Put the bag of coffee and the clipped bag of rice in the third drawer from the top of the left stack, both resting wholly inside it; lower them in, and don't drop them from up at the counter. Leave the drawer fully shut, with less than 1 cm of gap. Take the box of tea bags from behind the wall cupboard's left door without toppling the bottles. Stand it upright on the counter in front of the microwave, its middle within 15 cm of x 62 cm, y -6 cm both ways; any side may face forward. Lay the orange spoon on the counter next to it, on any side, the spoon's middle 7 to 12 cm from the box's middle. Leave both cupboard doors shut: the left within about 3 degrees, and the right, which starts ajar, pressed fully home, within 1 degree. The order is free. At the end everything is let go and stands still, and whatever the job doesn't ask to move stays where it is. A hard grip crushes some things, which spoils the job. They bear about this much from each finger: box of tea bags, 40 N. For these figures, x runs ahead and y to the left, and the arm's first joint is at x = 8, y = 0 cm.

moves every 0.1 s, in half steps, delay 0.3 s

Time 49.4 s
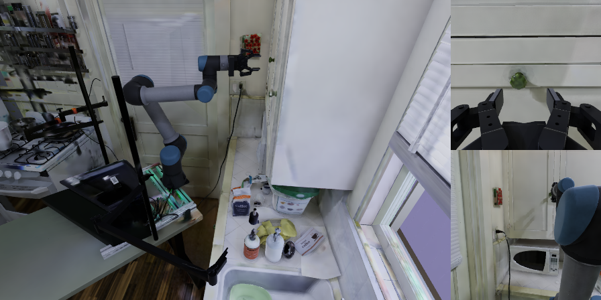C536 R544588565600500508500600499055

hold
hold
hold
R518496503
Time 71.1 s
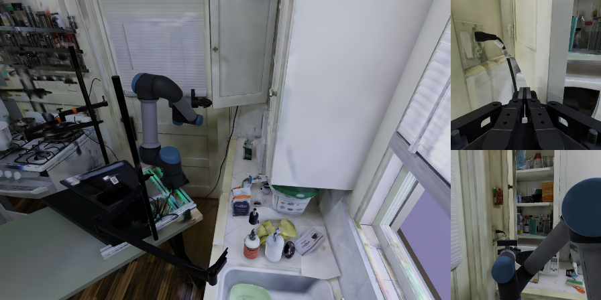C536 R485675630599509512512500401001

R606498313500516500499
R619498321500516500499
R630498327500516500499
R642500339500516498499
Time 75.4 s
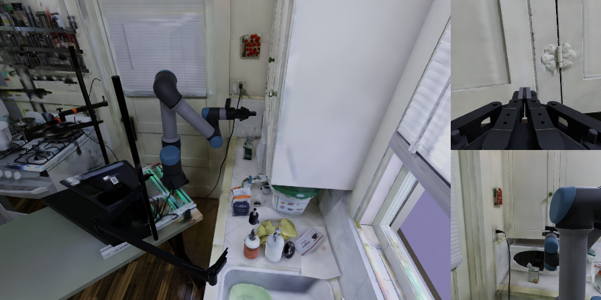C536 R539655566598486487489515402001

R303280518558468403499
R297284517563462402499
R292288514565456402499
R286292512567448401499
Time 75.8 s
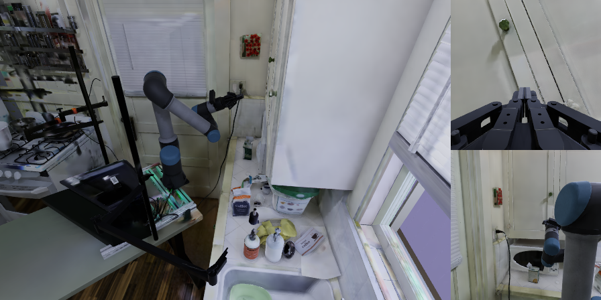C536 R518628568587452487507538408001

R283296507569442401499
R280300501571436401499
R279304494573430399499
R278310482575424400499
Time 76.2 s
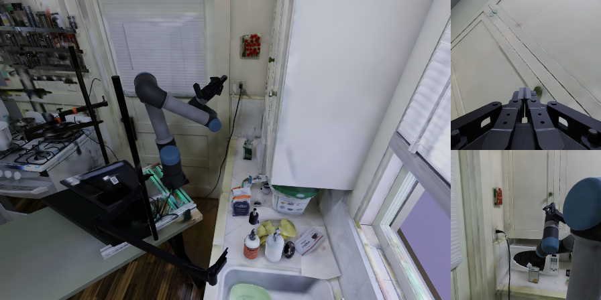C536 R494602570564425485541551424001

R278314472577420400499
R282320456579416402499
R286324445578412404499
R292332426582410409499
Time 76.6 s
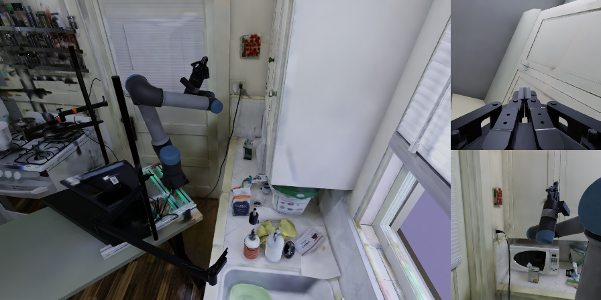C536 R471581570539411476575546452001

R301338409582408411499
R314350386585408415499
R325358368588406420499
R343374340592406424499
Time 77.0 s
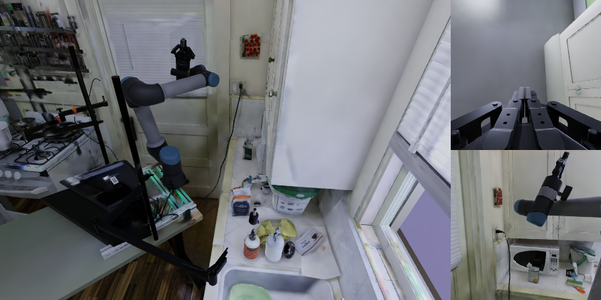C536 R443557564513413452599514501001

R360388318595406429499
R389412290600406436499
R414434267604406440499
R454466261600412450499
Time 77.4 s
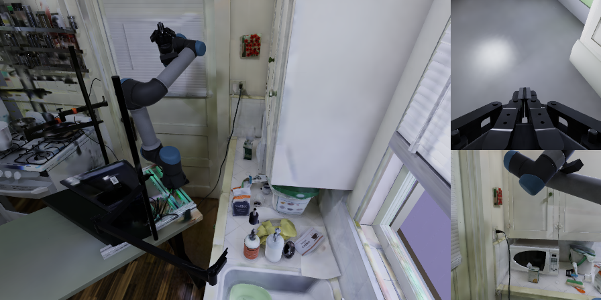C536 R422539548510432428589474537001

R484494261597416457499
R506512303579432471499
R519522343563448481499
R519520398542466488499
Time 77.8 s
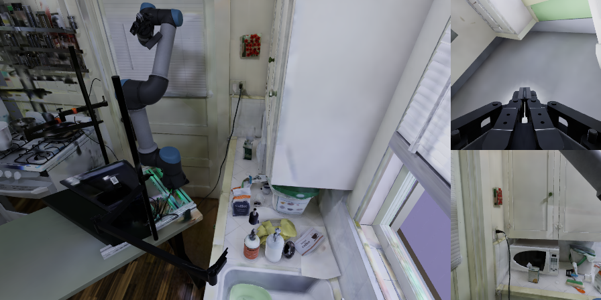C536 R412531525525458413565441547001

R515516439525480494499
R509510467513490496499
R504504484506494499499
R501502492
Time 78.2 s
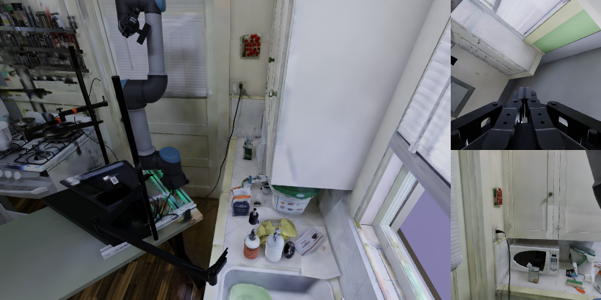C536 R413533504544481412547421541001

R501502496
hold
hold
R502512486508496497499
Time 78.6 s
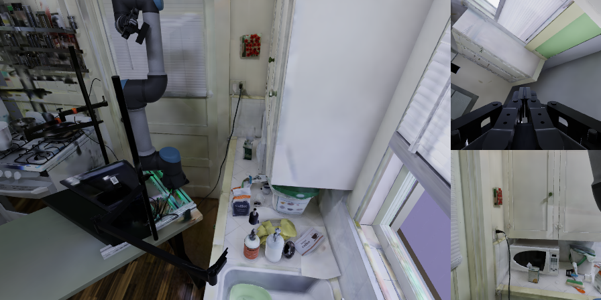C536 R414534502546483413545420540001

R515550450536486489499
R538604406576474481499
R571666371621462477499
R605720362661458479499
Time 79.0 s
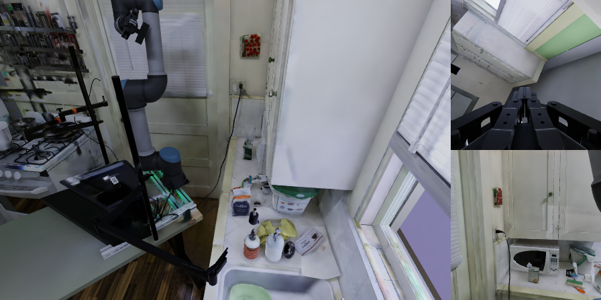C536 R414534501547484413544419539001

R594686394635466487499
R610706421652470500499
R615706458658476515499
R617704487661480531499
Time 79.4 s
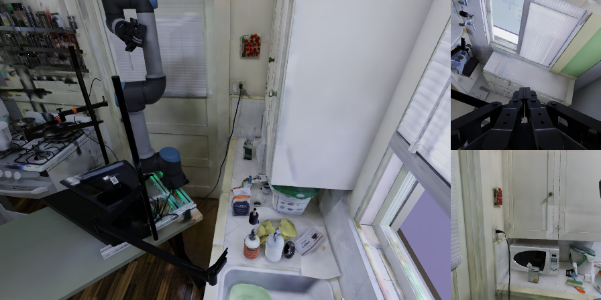C536 R423554486561521424532405499001

R606682509648484541499
R580638522615488543499
R551588522576494533499
R528548514545496523499
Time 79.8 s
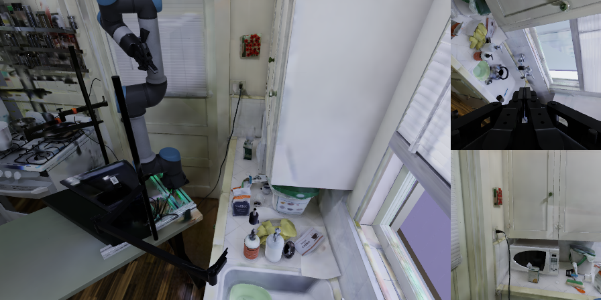C536 R436579480565564459540425447001

R515524508523500511499
R508510503511500506499
R504506501506500503499
hold
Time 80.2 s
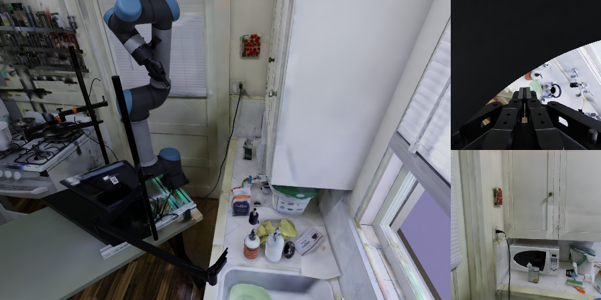C536 R442589483557581483550450430001

hold
hold
hold
hold
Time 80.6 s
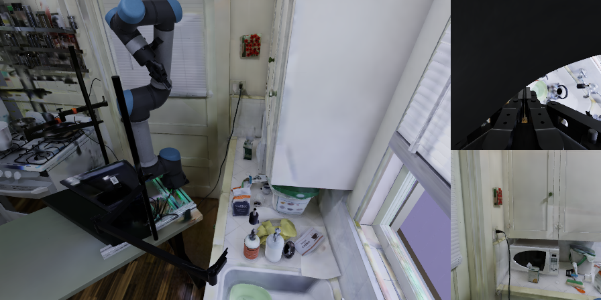C536 R443590483555582486551453428001

R513504492501502496499
R528512486499504492499
R573534470503508482499
R611556457506512473499
R651588449511516463499
R679612447516518458499
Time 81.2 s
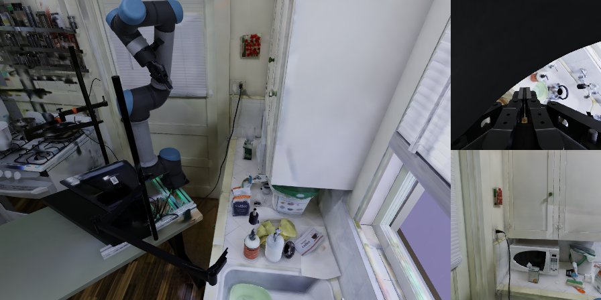C536 R444591482556582486550453427001

R697636454521520453499
R704652461525520451499
R702666473531520450499
R699676482535522451499
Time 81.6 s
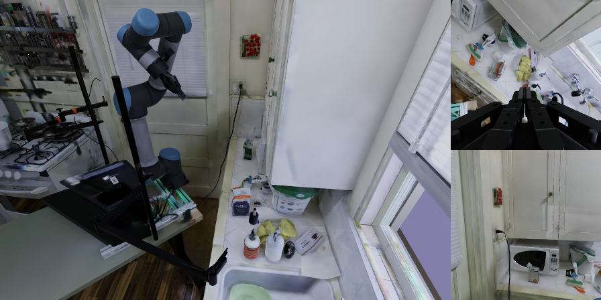C536 R461600476565574485539450423001

R693684489541522451499
R689690495545524452499
R684694496550524451499
R678698497555526451499
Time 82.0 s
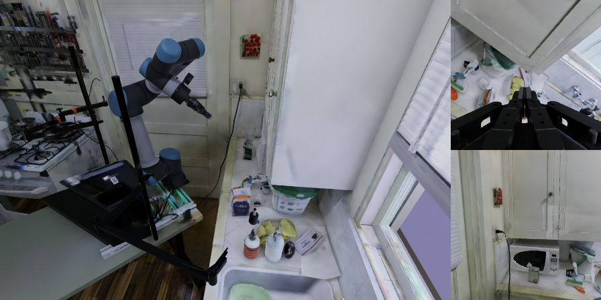C536 R488622471579560487520455413001

R671696492560528450499
R666694485564532451499
R655670478556528462499
R646648470546524472499
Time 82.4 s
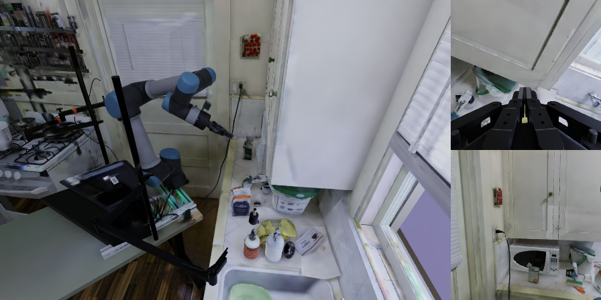C536 R511646469588546489503473404001

R634614471533516484499
R624588469519508495499
R607560475510504497499
R592540481
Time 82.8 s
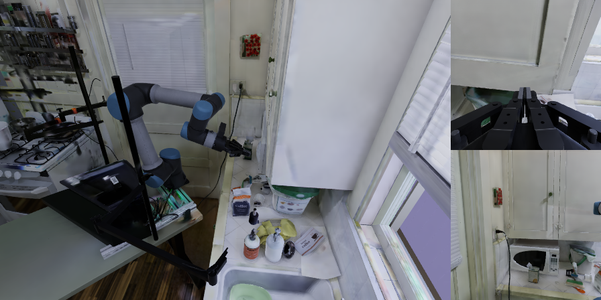C536 R529666466593534488489495401001

R577520487
R566508489
R551502493
R541498496
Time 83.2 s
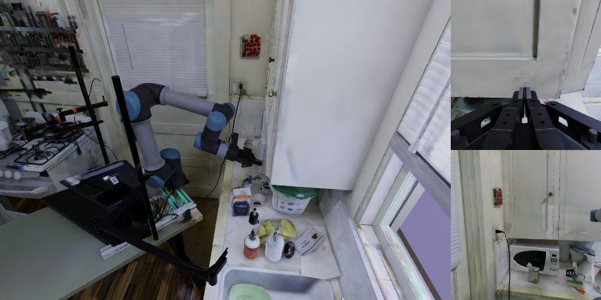C536 R540673463593534488487500401001

R529496498
R518496499
R512494500
R508494501
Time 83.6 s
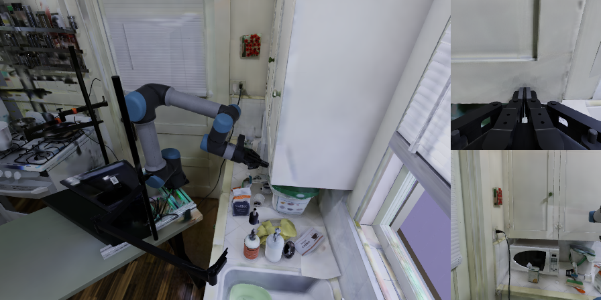C536 R547674462593534488487500401001

R506494501
R504494501
R504494501
R504496501
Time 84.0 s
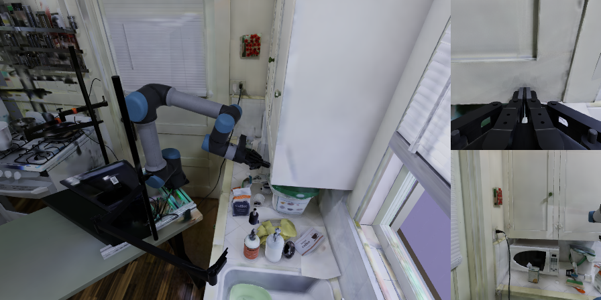C536 R548674462593534488487500401001

hold
hold
hold
hold
R504500501
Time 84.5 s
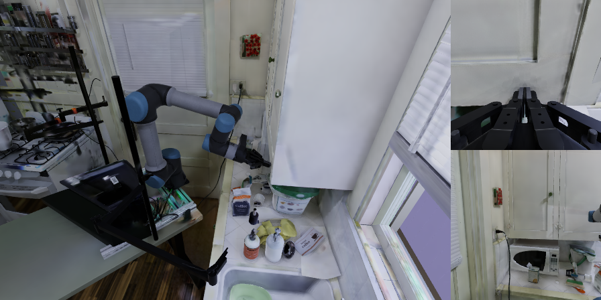C536 R548674462593534488487500401001

R506500499
R506500499
R506500499
R506500499
R506500499
R506500499
R506500499
R506500499
R506500499
R506500499
R506500499
R506500499
R506500499
R506500499
R487498504500500502499
R470496510
R436518535496498516540
R404540561492494529540
R380582592483486550540
R364614614476480567540
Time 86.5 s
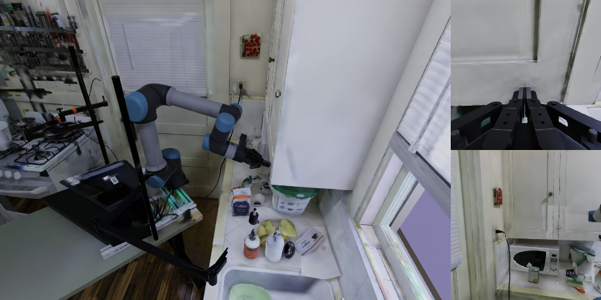C536 R547673463593535488487500401001

R354642629468468580540
R349658634463460588526
R350664630459450589513
R353664624455444588513
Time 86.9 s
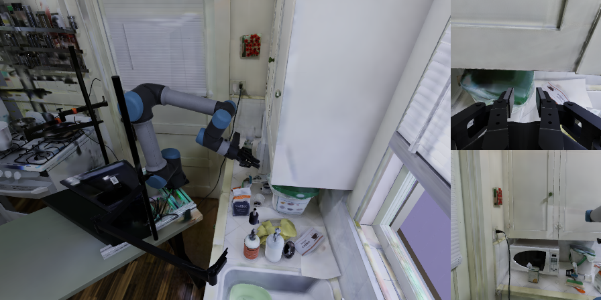C536 R534683474584553490493491401041

R377638599461448573500
R400610579467454560500
R432572549478468539500
R458544528486480524500
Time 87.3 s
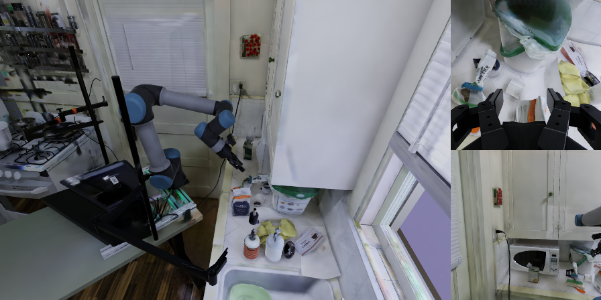C536 R517703490562578493519477405055

R474526514494490515500
R485514506497496508500
R490510503
R492508501
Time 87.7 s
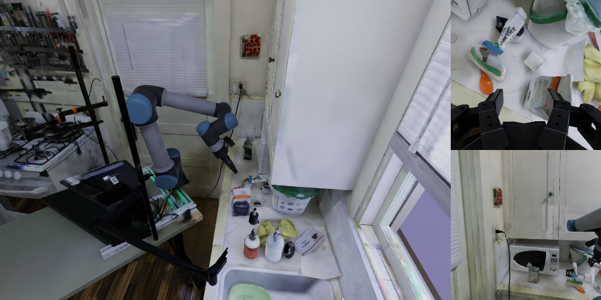C536 R510711496550586493535473410055

R492506499
R494504499
hold
hold
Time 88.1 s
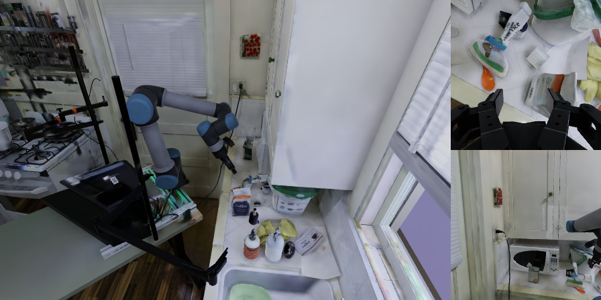C536 R509712496548587493536473411055

hold
hold
hold
hold
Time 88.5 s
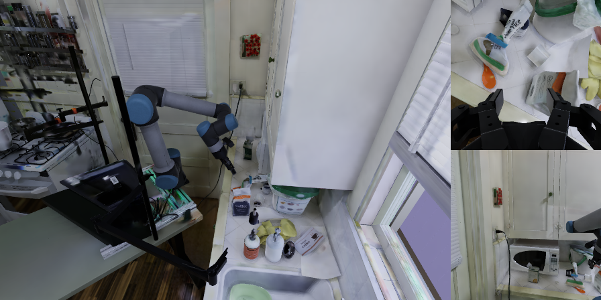C536 R508712496548588493536473411055

hold
R493510509497492506500
R486522516494486513500
R460558539483466532500
R437592558473448549500
R414624575463430563500
R399646584457414575500
R389656583452404580500
R384658578452398582500
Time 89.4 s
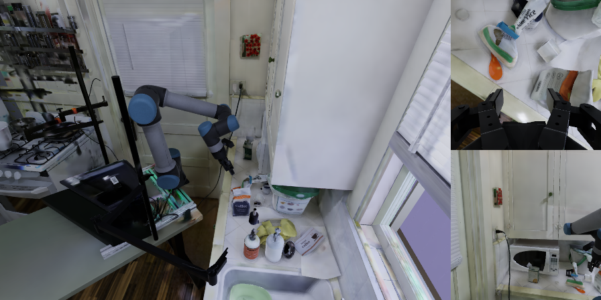C536 R503720501537593493553473420055

R381654568450394582500
R381650556450392582500
R385638540448390581500
R389628524448390579500
